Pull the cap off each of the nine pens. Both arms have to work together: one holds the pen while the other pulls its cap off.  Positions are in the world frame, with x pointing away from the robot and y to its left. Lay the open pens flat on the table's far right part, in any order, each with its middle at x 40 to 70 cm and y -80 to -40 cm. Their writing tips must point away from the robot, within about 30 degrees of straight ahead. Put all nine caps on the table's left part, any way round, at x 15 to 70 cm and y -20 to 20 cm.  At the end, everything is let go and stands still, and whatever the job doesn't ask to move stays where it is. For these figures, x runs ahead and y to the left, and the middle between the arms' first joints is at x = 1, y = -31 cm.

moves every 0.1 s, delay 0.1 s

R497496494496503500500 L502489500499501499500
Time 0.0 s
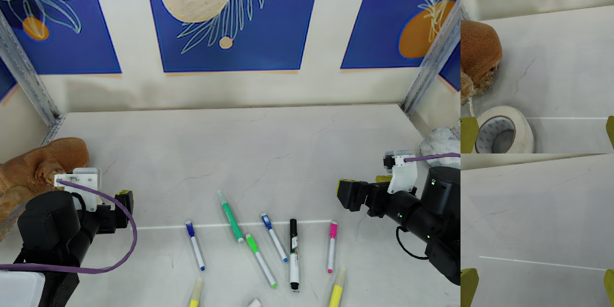C547 R571616343474541587596516521093 L429617336486538591599512510094

R495493488492505500500 L504479500497501498500
R487492472485510500487 L514473502491505493492
R484492460481514500487 L523469507487508488492
R481499446475519499482 L532480507479511483489
R483508437470524498488 L538497500471514480492
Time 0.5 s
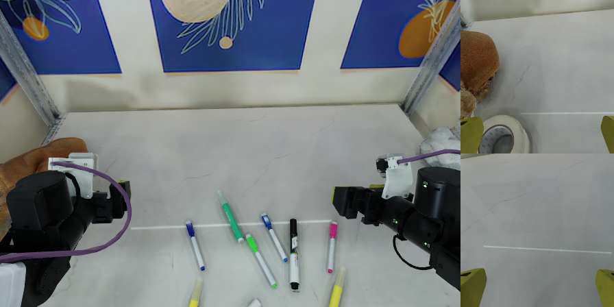C547 R564613333477552582597519516078 L432608338491545589600507506085

R487512432466527497481 L543509494466516478488
R492513428465530496487 L545512491465516477492
R496512425465532494482 L546515489464516477489
R497511423466533493488 L546515487463516477492
R500513426468532492484 L547510487464517476488
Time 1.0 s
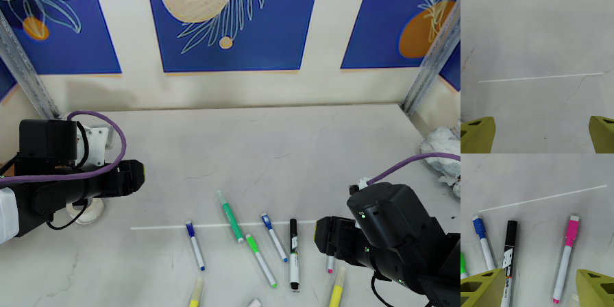C547 R548615308490580559598520490049 L445608342520570568598481491066

R504514430469531491489 L547505487465517476492
R508515442474528491489 L547503486466517475489
R507515452478524493494 L547501484465516475492
R509518466483518494500 L546499482466516476489
R509519477487513495500 L544497481467516477493
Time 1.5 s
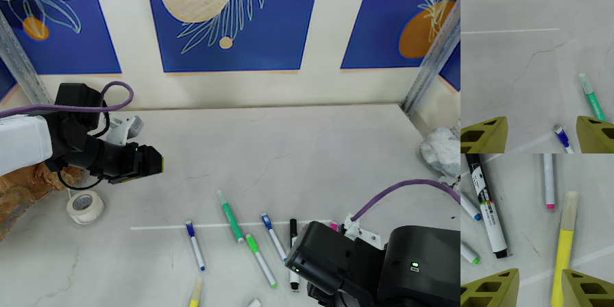C547 R543621287507595531592506460031 L459610345549580533587452488048

R509511487492508496500 L541495480470515479492
R509506490494505497500 L537494479473514481495
R509502492496503497500 L530493479478511484495
R509502493497502496500 L525492479481510486500
R509502493497501496500 L518492481486507489500
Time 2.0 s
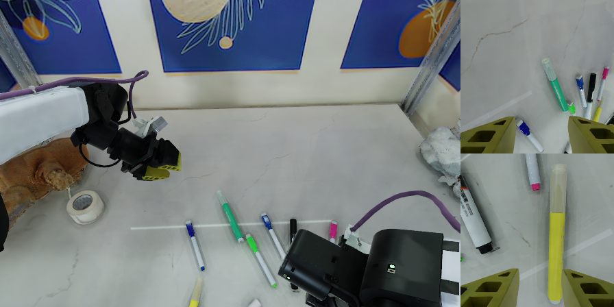C547 R543624284509596525588503453031 L471611345567574504574433493037

R509502493497501496500 L513492484490505492500
R510502494497501496500 L510492485493504494500
R509502494497501496500 L509493489494503495500
R508502495497500496500 L508493491495503495500
R506501496498500497500 L508493491495503495500
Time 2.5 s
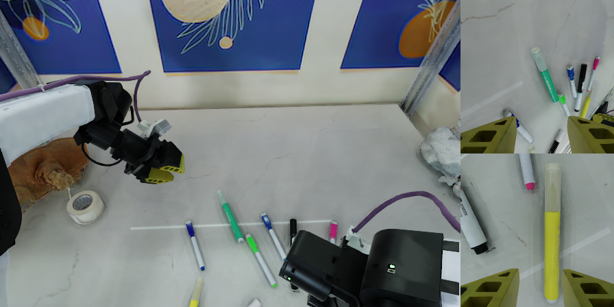C547 R543625283511597524588502452031 L472611343571571498571429495036

R504501497 L507495492496502496500
R502501499 L505498493497502498500
R500501500 L502500496
hold
hold
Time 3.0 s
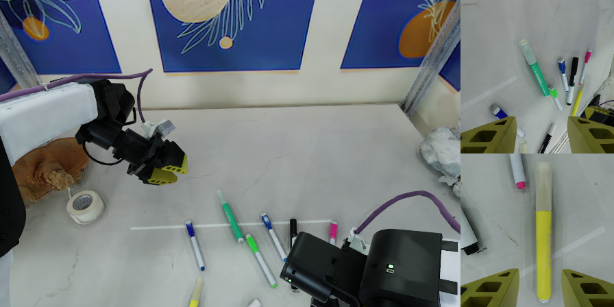C547 R545625282513597522588499452031 L475609341573568493567426496036

hold
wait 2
R501512502
R502524503500499501500
R501528503
R494524506502498504500
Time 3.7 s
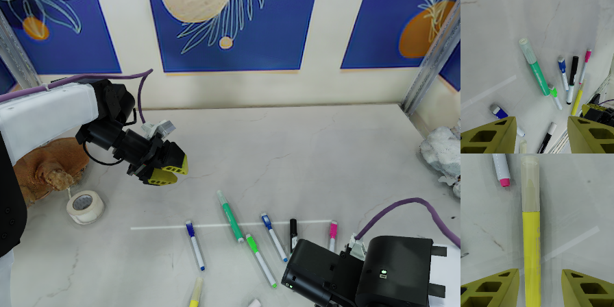C547 R548630281517597520587494452031 L475609341573567493567426496036

R488514509504498506500
R491514507503498504500
R492507506503498504500
R489501508503498505500
R490500508503498505500
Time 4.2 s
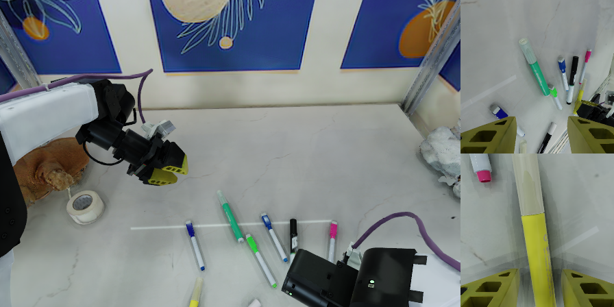C547 R549635281517597519587494452031 L475609341573567493567426496036

R490500508503498505500
R489500508503498505500
R490500508503498505500
R490500508503498505500
R490500508503498505500
R489500508503498505500
R490500508503498505500
R490500508503498505500
R489500508503498505500
R490500508503498505500
R490499508503498505470
R490499508503498505470
R491499507503498504486
R492498506503499504487
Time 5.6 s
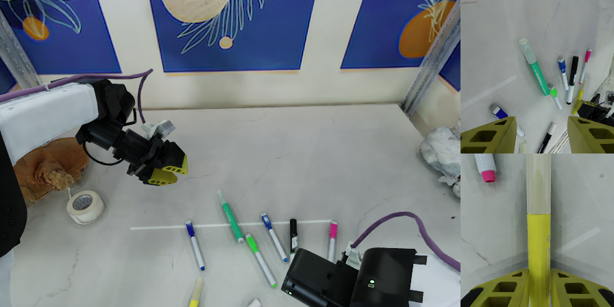C547 R548635281516597520588495452014 L475609341573567493567426496036

R493487505502499503487
R494476505502500503490
R486460515504497508490
R480446523505495513490
R471450537507490520490 L511498500499499495500
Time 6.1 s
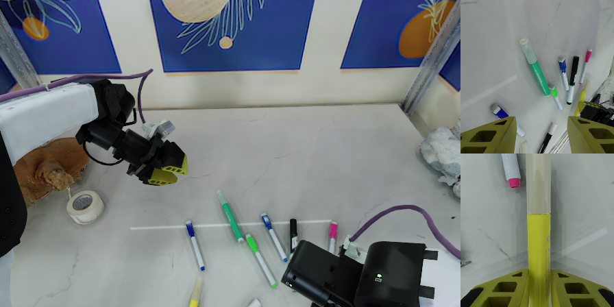C547 R544630284509597523589503454014 L475609341573568493568426496036

R466462543508485524490 L522496500499499491500
R460474549508481528490 L542493498498499483504
R448475555511479533490 L559491495496500476500
R441474557513478536490 L567492491495501473505
R437474557514477536490 L568489494496500473500
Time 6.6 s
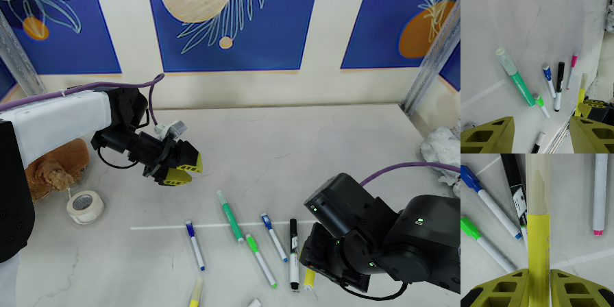C547 R537621299482594528589528463014 L483609342579561494561421497040

R441474552514479533490 L558491497497499478500
R444470548514481531490 L549491499499499483500
R451466541514484527490 L536490501501499488500
R457466536514487524490 L526492501501499491500
R467470525511490518490 L515493499500500493500
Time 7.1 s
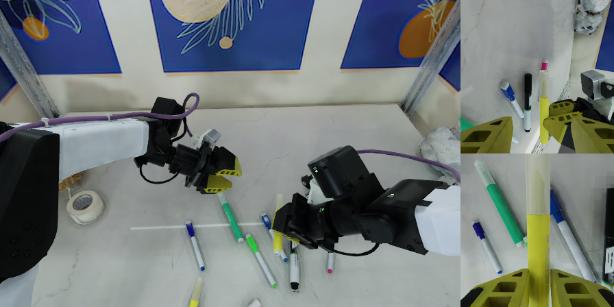C547 R522620316446579528578559482014 L505611340590544493544410500042

R475474518509493513490 L509494497500500495500
R480476514507495509490 L505495495499501496500
R483477513507497507490 L504496493499502496500
R485479512506497507490 L504496492499502496500
R486481512505498506490 L504496492499502496500
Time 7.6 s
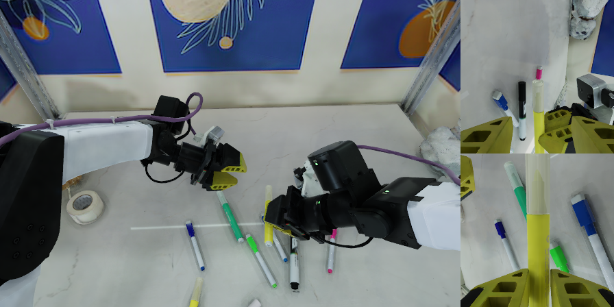C547 R518618318438573529574567489014 L507610342591541495541409500042

R488484510505498505490 L503497493499502497500
R492490506503499503490 L503495495
R496497501 L502494498
L500495499
L500496499
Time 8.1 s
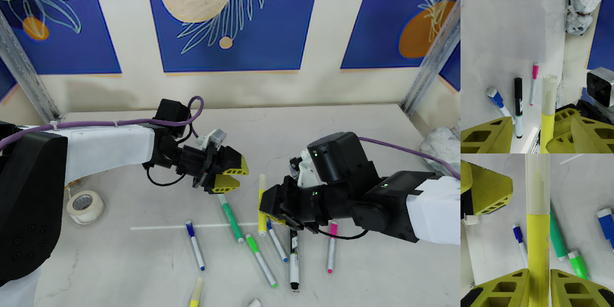C547 R515613321434569531570571493014 L508611340592539492539408501042

L499497499
L499497500
L500496500
L500496501
L500497501
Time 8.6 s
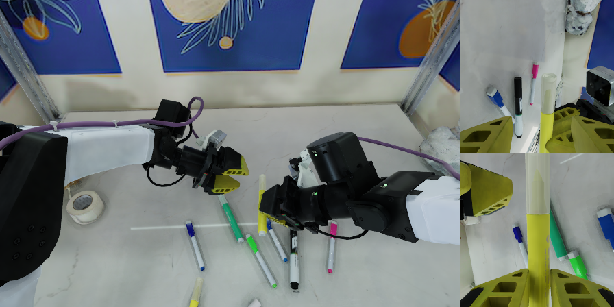C547 R515613321434569531570571493014 L508610340592538492539408501042

hold
hold
hold
L508501500
L516503500
L521505500
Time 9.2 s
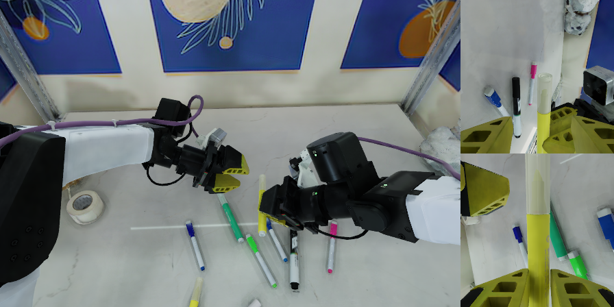C547 R515613321434569531570571493014 L508610340592538492538408501042

L521508500
L521514502
L522520504500497502500
L517521505499497503500
L512523505499497503500
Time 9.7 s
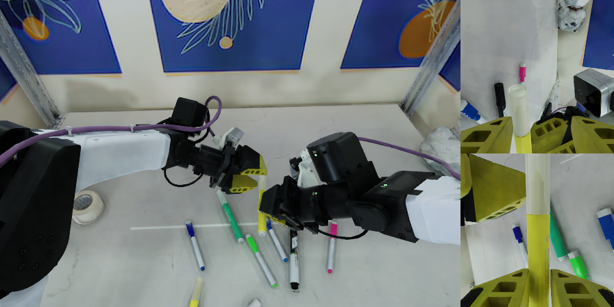C547 R515613322434569531570571492014 L518608338593536491536407498042

L508522504498498503500
R498499498 L506522503499498503500
R498499498 L506522503
R498499498 L506522503
R498499498 L505522502
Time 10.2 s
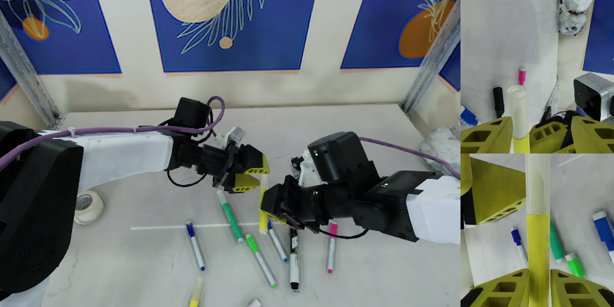C547 R516614322435569532571570491014 L519608339593537493537407499042

R498499498 L505522502
R498499498 L505521502
R497499497 L504519501
L500511501
R502501501 L494503504
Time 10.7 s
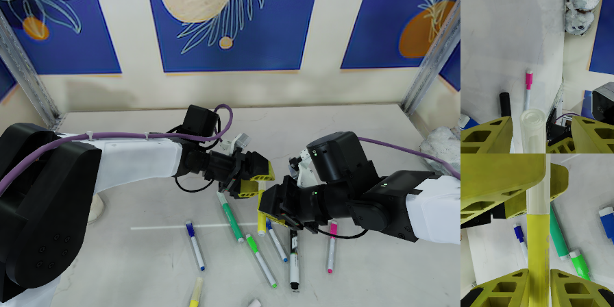C547 R515613321434568530570571492014 L522613338592539492539408498042

R503501502 L493499504
R503502502 L495499503
R503502502 L496499502
R503501502 L496499501
R503501502 L496499501
R503501502 L497499500
R503502501
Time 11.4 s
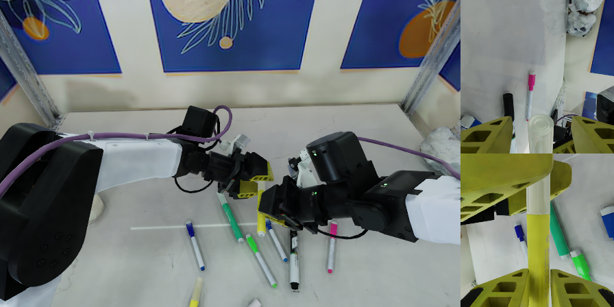C547 R514613321433568530570571493014 L521614339592539493539408499042

R502501501 L500499498
R502502501 L500499498
R502501501 L500499498
L500499498
L500499498
L500499498
L500498499
L500498499
L501498499
R500501499 L501497500500501499460
